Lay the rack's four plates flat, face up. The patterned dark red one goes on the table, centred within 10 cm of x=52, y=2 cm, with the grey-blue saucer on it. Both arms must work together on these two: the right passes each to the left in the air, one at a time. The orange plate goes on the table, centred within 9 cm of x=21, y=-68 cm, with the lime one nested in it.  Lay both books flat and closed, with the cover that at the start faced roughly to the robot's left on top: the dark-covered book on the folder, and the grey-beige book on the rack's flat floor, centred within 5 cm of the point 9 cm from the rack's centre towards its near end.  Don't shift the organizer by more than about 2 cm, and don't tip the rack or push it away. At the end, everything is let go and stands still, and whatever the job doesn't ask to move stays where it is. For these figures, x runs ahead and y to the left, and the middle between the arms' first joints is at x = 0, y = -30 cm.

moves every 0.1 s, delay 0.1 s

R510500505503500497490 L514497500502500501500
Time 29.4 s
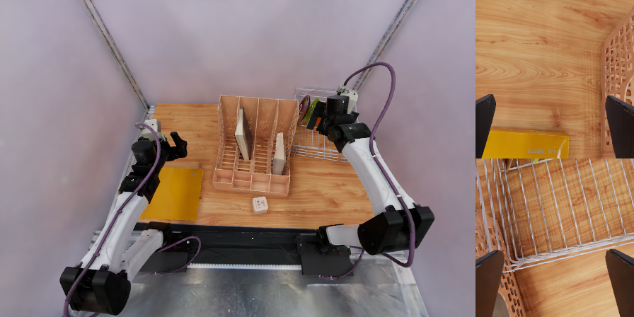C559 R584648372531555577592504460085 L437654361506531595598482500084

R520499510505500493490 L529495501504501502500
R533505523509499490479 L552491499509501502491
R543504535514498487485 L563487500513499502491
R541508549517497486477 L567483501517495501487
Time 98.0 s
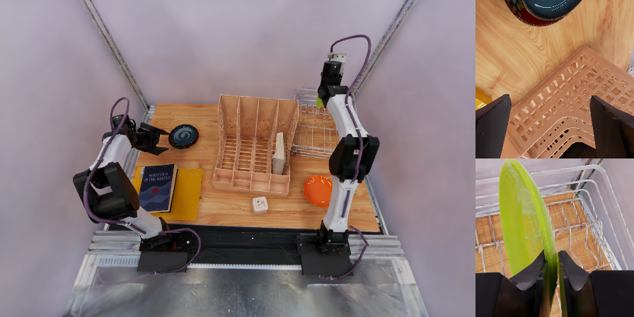C559 R605650427548539579587477457007 L420676378527576559531435570060

R500514501
R499514502
R499514502
R500514502
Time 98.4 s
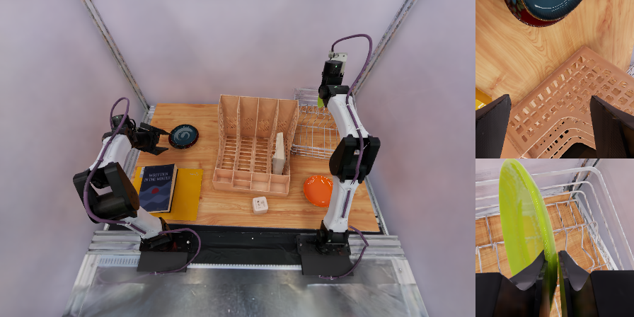C559 R606650427549538578587476457007 L420676379527576559531435569060

R500513502
R500512502
R500509502
R500508502
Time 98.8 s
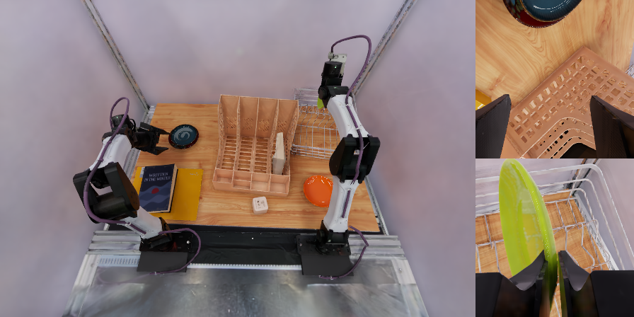C559 R606651427549539578587476457007 L420676379527576560531435569060

R500508502
R500506501
R500503500
hold
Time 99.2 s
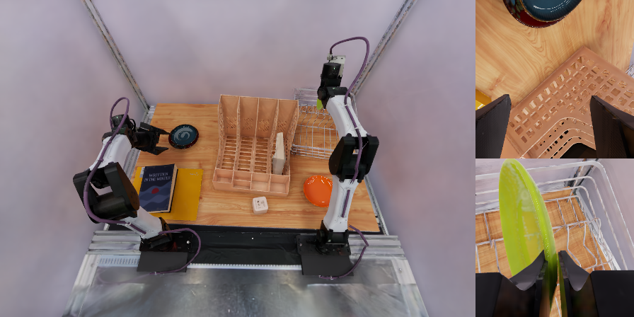C559 R606653427549540577587476457007 L420676379527576559531435569060

R499498500
R499497500
R499497500
R502491488499499504494
R503485477498498508494
R505480455496496514494
R506470434495494520494
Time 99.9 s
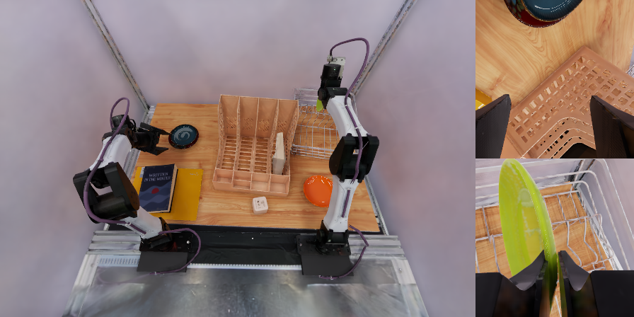C559 R607656424548545575588477459007 L420676379527576559531435569060

R505461420497494524494
R501458416498493526494
R494471416498493527494
R489490416495492527494
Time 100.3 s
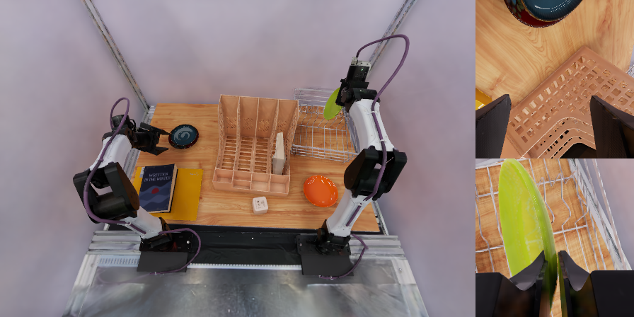C559 R614645400537554575591494459007 L420676379527576559531435569060

R485506416493492528494
R483510417493492528494
R479511418495492527494
R478510418497493526494
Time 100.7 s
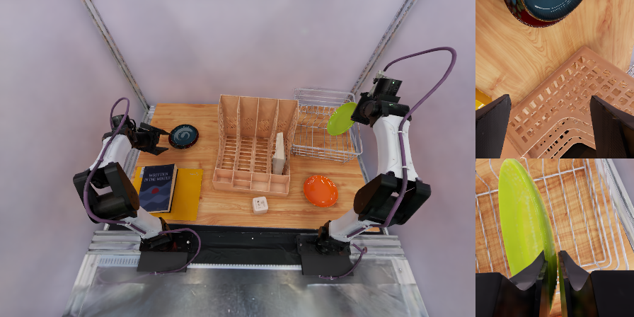C559 R616648376523566572591511460007 L420676379527576559531435569060

R475515420500493526494
R474519423502494526494
R474529429504494525494
R474535434506494525494
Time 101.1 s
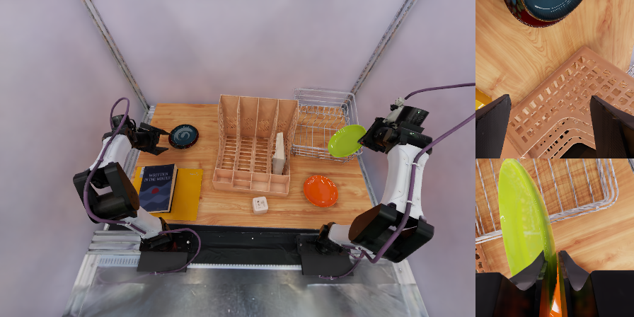C559 R615654350512569571585530457007 L420676379527576559531435569060

R475543444509494523494
R478547452512494522494
R479551464515496521494
R481552472517497521494
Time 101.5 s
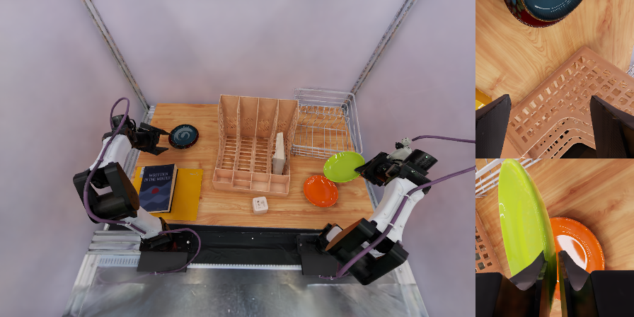C559 R613673330503568573573548452007 L420676379527576559531435569060

R478552481518500524494
R475550486518502527494
R470541494517502529494
R468533498515503530494
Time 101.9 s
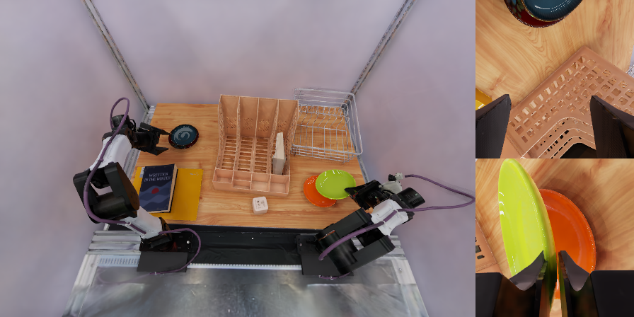C559 R609695321495562578554567450007 L420676379527576559531435569060

R470519503514502526494
R474511505513501522494
R481499507511500516494
R486492507510499512494
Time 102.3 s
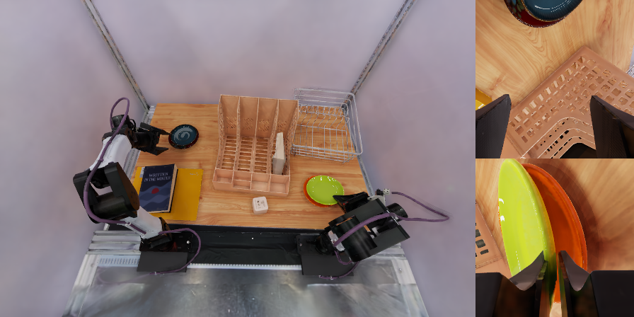C559 R603705320488557581538578451007 L420676379527576559531435569060

R488487507509498509494
R487487505508497509494
R485488504507497509494
R484489504507497510494
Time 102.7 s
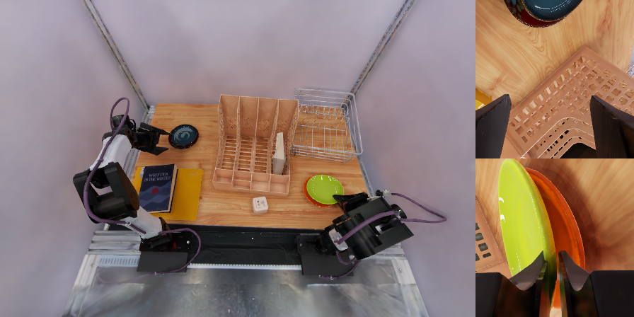C559 R604704321489555583539579453007 L420676379527576559531435569060

R485489503506497509494
R487491502505498508494
R490493501504499507494
R493496501503499504494
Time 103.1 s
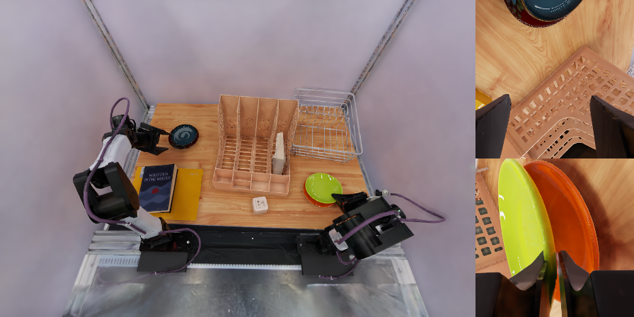C559 R601702322484551585534583456007 L420676379527576559531435569060

R496498501
hold
hold
hold
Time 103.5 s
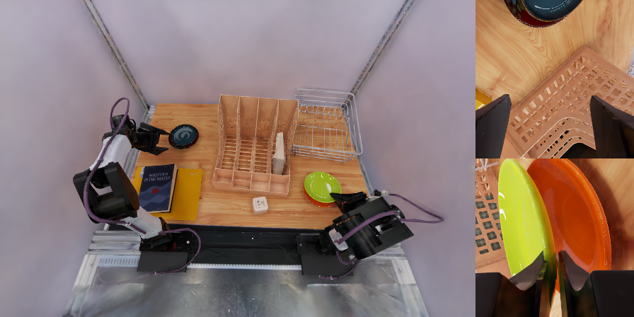C559 R600702322483549586532585458007 L420676379527576559531435569060

hold
hold
R502501500
R502501500
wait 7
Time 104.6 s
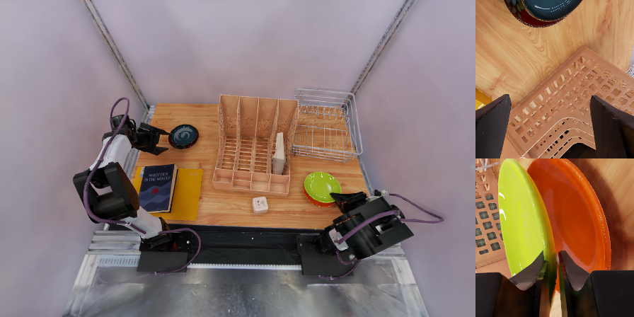C559 R600702322483549586533585458007 L420676379527576559531435569060

R499506499
R498511499
R498515499
R499514500
R502512501
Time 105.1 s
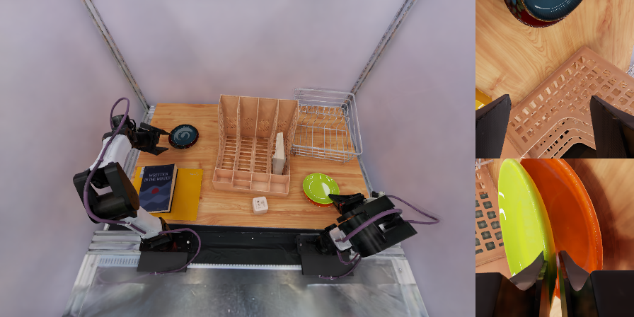C559 R598705322482549585531585458007 L420676379527576559531435569060

R503510501
R503510501
R503510501
R503507501
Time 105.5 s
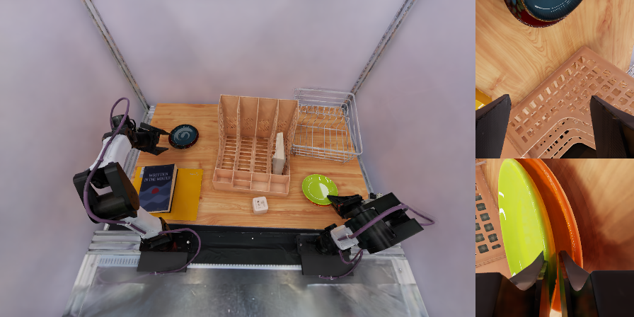C559 R598708322482548586530586459007 L420676379527576559531435569060

R503506500
R503505499498500497494
R503505499498500497494
R501502500498500497522
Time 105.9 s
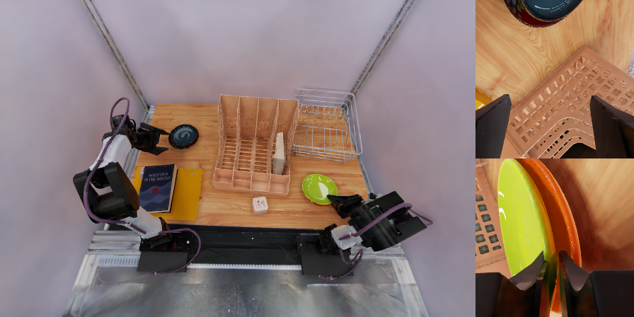C559 R599708322482547586530586460007 L420676379527576559531435569060

R500500501498500497522
R500498501495500495520
R499497501492500492500
R500499499486500486500
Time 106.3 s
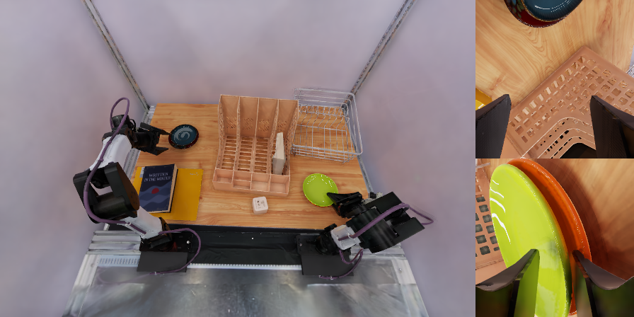C559 R599707323483548586534585460027 L420676379527576559531435569060

R501502497480501483500
R501504495477503482500
R503506493475504482500
R512501487479506486500
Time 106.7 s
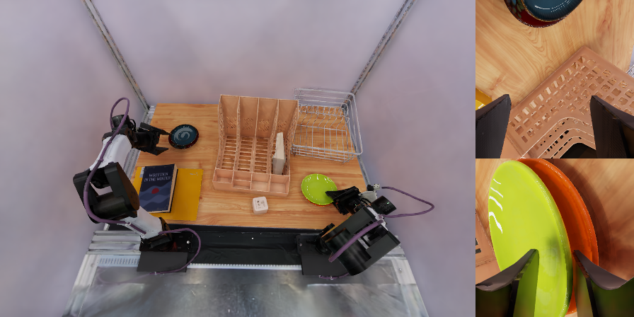C559 R597706323491563577551570450028 L420676379527576559531435569060

R521494483484506490500
R527476481490506494500
R525460481493503495500
R508444493497495489509
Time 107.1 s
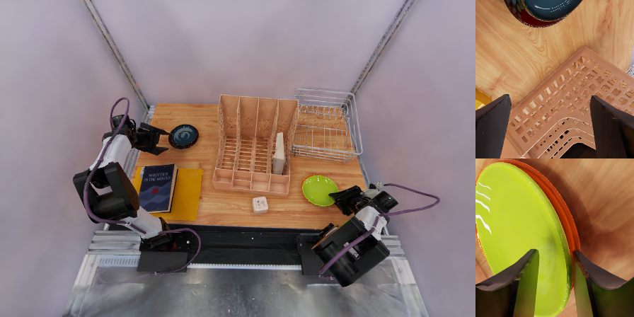C559 R603702319500571570551560438028 L420676379527576559531435569060

R491435504499489484509
R465439516503485477516
R453447522506486472510
R450455524513492473516
